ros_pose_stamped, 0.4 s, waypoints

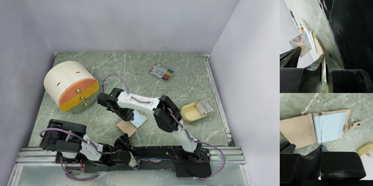R 193 18 62, 17 -22 -96, 71 -65 28, 1. L 105 44 11, 64 -55 -54, -39 37 -84, 4. Camera -180 10 948, 52 -4 -85, -1 -100 4
right_pose: {position: {x: 0.1931, y: 0.0184, z: 0.0619}, orientation: {x: 0.907, y: 0.397, z: 0.034, w: 0.137}}
right_gripper: {position: 0.0006}
left_pose: {position: {x: 0.1045, y: 0.0444, z: 0.0109}, orientation: {x: -0.355, y: 0.802, z: -0.432, w: 0.209}}
left_gripper: {position: 0.0037}

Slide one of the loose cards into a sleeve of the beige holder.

right_pose: {position: {x: 0.1924, y: 0.0195, z: 0.0577}, orientation: {x: 0.907, y: 0.397, z: 0.032, w: 0.134}}
right_gripper: {position: 0.0000}
left_pose: {position: {x: 0.1045, y: 0.0446, z: 0.0109}, orientation: {x: -0.355, y: 0.802, z: -0.433, w: 0.209}}
left_gripper: {position: 0.0000}
